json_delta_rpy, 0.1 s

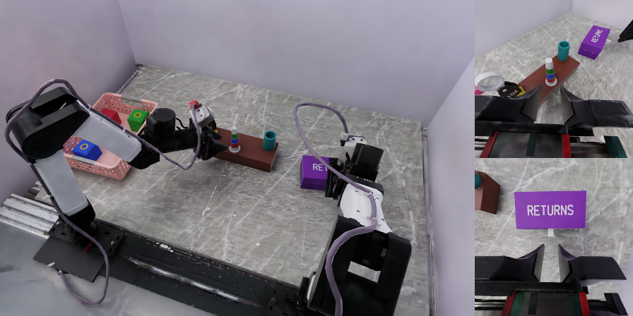R 317 -300 83, 69 15 -71, 21 -98 0, 31. L 355 48 104, 67 -71 -21, -73 -68 -2, 43. Camera -211 -204 799, 59 21 -78, 33 -95 -1

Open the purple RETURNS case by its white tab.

{"right": {"position": {"x": 1.5, "y": 0.2, "z": -1.1}, "grip": 0.34}, "left": {"grip": 0.50}}
